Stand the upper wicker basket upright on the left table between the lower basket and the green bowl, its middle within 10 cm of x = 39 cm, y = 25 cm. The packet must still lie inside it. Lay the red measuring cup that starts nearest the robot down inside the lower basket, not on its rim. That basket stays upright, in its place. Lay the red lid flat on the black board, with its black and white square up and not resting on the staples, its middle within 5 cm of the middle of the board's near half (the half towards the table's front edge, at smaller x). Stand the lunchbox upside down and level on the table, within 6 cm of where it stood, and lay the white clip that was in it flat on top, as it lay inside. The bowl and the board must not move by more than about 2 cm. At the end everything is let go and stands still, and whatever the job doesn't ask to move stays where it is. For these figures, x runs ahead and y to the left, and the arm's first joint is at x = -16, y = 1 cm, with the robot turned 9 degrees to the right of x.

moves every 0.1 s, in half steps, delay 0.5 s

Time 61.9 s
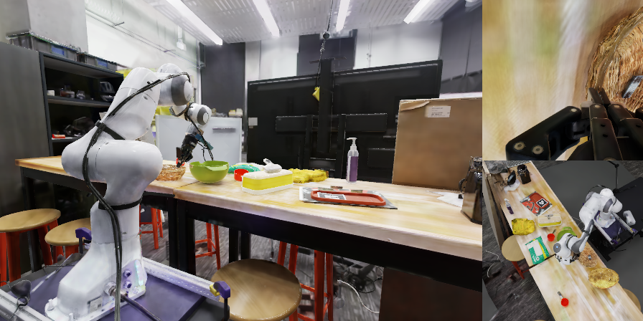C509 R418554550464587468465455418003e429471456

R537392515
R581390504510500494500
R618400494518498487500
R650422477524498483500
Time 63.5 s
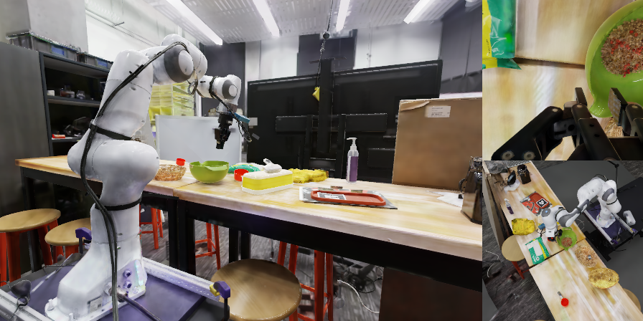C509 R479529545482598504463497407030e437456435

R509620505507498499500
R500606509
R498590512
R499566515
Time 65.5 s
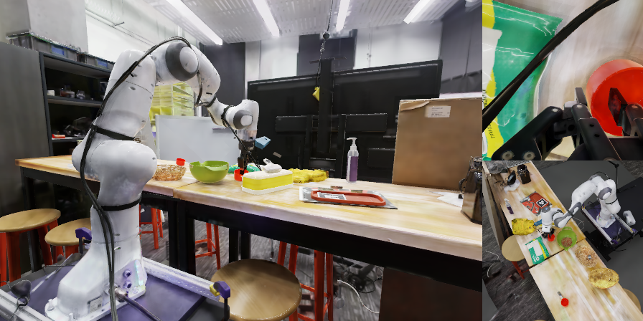C509 R502559540492598520465516408030e442457434

hold
hold
hold
hold
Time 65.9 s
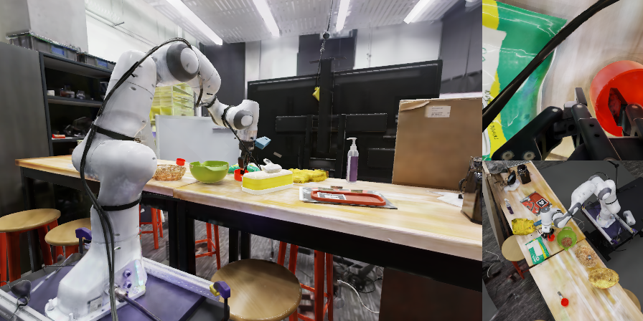C509 R503559541492598520465516408030e442458435

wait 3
R498498499500500500470
R499498502500500500470
R499498502500500500473
R499498502500500500482
R499498502500500500491
R500498500500500500495
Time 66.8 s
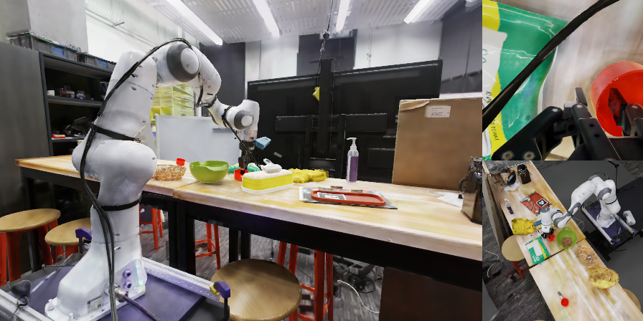C509 R503559541492598520465516408029e442458435

R500478500
R500456500
R498410499
R498370495
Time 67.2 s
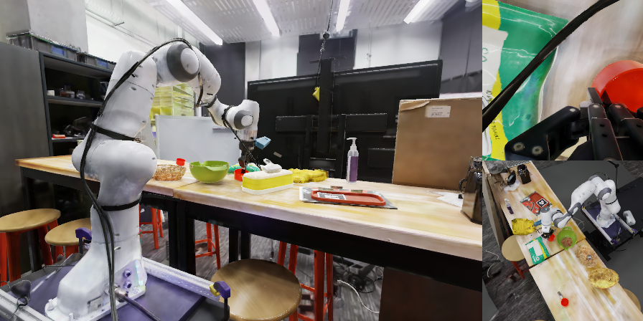C509 R503559541492598520465516408005e442458435

R484338492497506501496
R473322491496510500496
R425364497491522500496
R382412506487532500496
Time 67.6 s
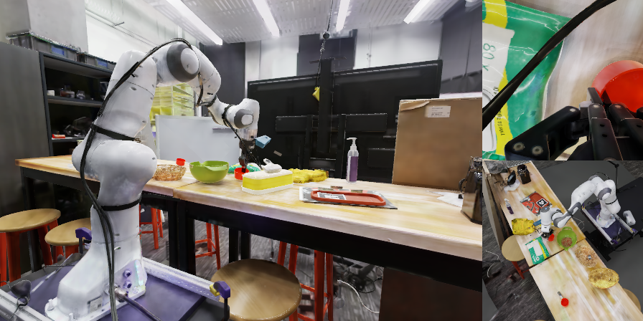C509 R503556542492597521466517408005e442457434

R343468515484538501496
R326500517482542500496
R324518512482546500496
R330520506482548500496
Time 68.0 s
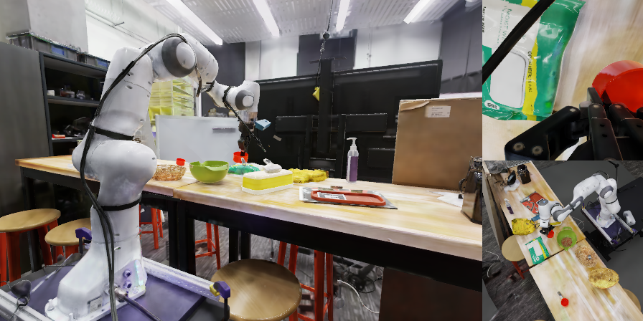C509 R500531544490597523463517409005e439454430

R335518504485548499496
R340514504488548498496
R342514505488548498496
R342514508488548496496
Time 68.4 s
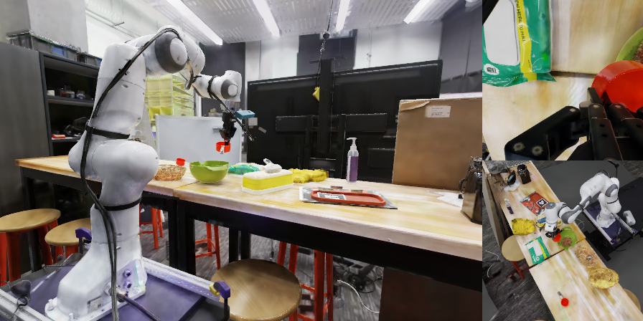C509 R474526550491598517447510416005e432452429

R343514511487548495496
R343516515487548495496
R343518520486548497496
R344518527486546497496
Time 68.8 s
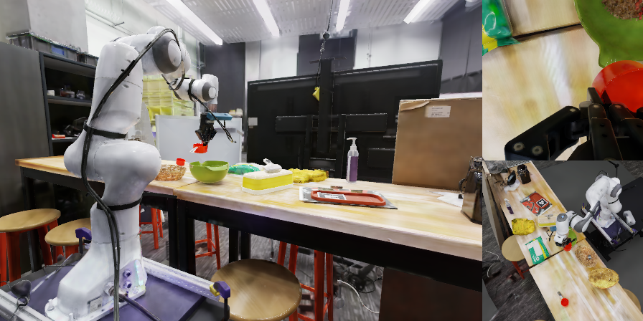C509 R446529555491599512429502429005e427451429

R347516533486546497496
R347516537486548497496
R345516541486548497496
R343516542486548497496
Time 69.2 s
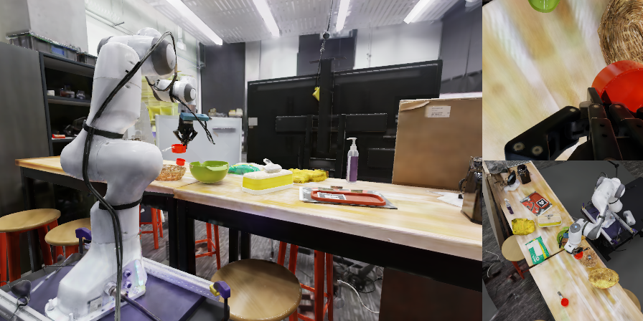C509 R419530557491599508416497447005e421452432

R352536542487544495496
R361556542487542495496
R408586533489530494496
R452608527495520493496
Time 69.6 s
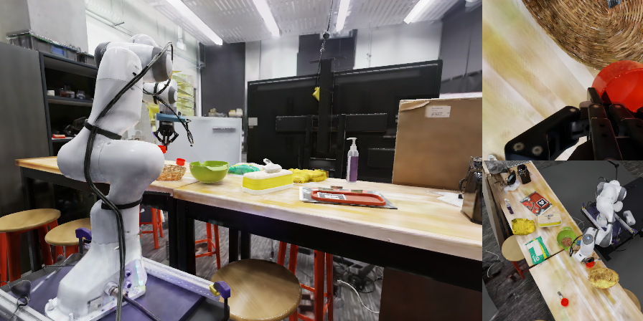C509 R393532560489599504406491467005e416456439

R490604519497512492496
R506590519502510492496
R507568513504508493496
R508552506506506492496
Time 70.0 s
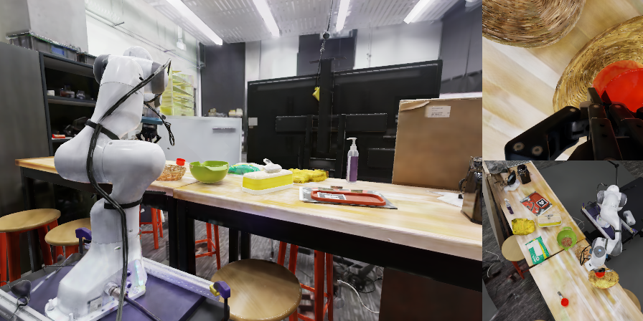C509 R369539564488599499402488485005e410463448

R510532503506504492496
R512518499505504491496
R512510499505504491496
R512506499505504491496
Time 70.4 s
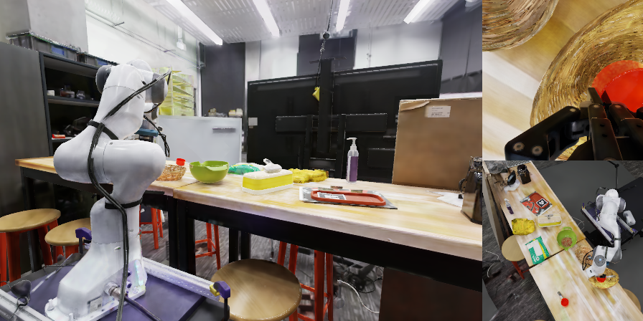C509 R367552566488599496401487489005e408468454

R512506499505504491496
R512506499505504491496
R508506497504504493496
R505502496503502495496
